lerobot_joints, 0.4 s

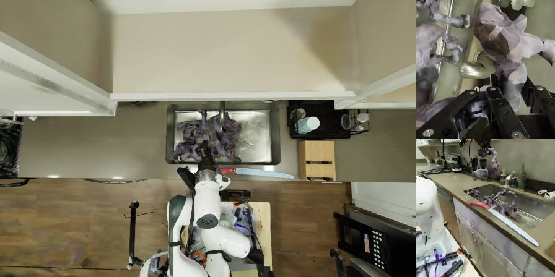R joints -19 -53 27 -147 35 144 60, 467 109 341, 75 9 -66, 61 30 73, 29. Camera 420 54 1150, 9 6 -99, 5 -100 -6
{"j1.pos": -18.6, "j2.pos": -53.5, "j3.pos": 27.5, "j4.pos": -146.8, "j5.pos": 35.5, "j6.pos": 144.1, "j7.pos": 59.8, "grip.pos": 33}

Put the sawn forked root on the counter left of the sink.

{"j1.pos": -17.1, "j2.pos": -49.0, "j3.pos": 34.7, "j4.pos": -143.6, "j5.pos": 38.3, "j6.pos": 148.5, "j7.pos": 63.2, "grip.pos": 0}
